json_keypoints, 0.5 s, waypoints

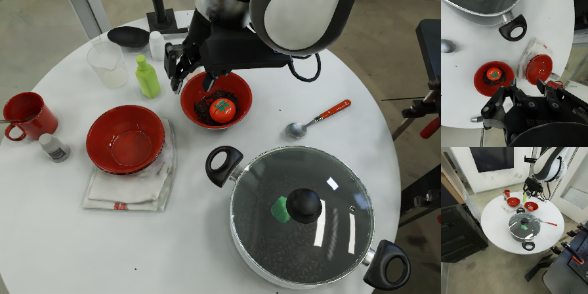R 668 -70 179, 34 15 -93, 83 41 37, 58. Camera 580 302 667, 5 -46 -89, -100 -7 -2
{"arm": {"points": [627.2, -88.3, 290.4, 635.9, -86.3, 164.5, 700.7, -54.1, 193.7]}}

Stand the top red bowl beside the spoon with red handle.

{"arm": {"points": [676.8, -82.6, 210.9, 690.4, -76.0, 85.6, 753.6, -44.2, 118.4]}}
